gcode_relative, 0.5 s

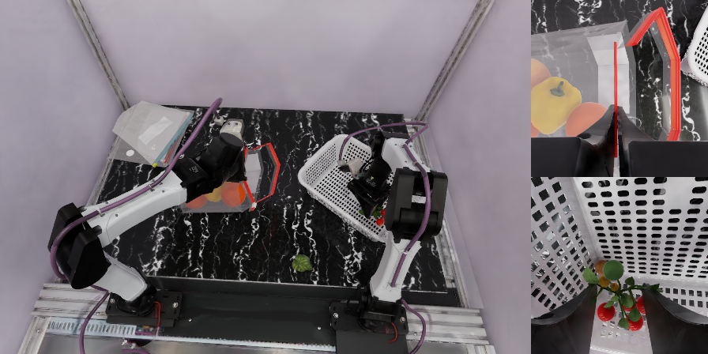R 305 -333 74, -15 13 -98, 68 -70 -20, 45. L 337 59 219, 78 -23 -58, -16 -97 17, 2. Camera -188 -42 967, 55 4 -83, 6 -100 0

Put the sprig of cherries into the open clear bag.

T1 G91 G1 X2.1 Y20.0 Z55.4 A8.7 B-6.1 C2.7 S0.0
T2 G91 G1 X1.0 Y1.3 Z-0.1 A0.0 B0.0 C0.2 S0.0
